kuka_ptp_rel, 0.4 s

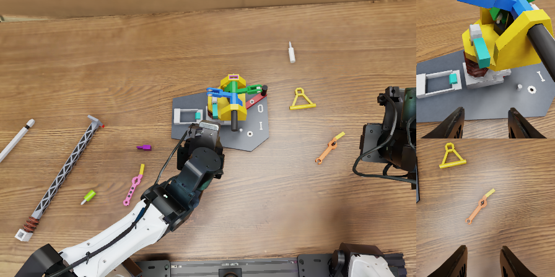R joints -8 63 69 -71 -1 1, 247 -283 237, 44 -6 -89, -13 -99 0, 28. L joints -45 76 30 9 -24 -18, 298 44 125, 81 -24 -54, -28 -96 2, 37. Camera 34 27 900, 33 2 -94, -4 -100 -4

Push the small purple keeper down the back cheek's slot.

R: GRIP(27.5)
L: PTP_REL {A1 7.90, A2 -2.92, A3 6.49, A4 -16.18, A5 10.97, A6 15.24}
L: GRIP(36.6)
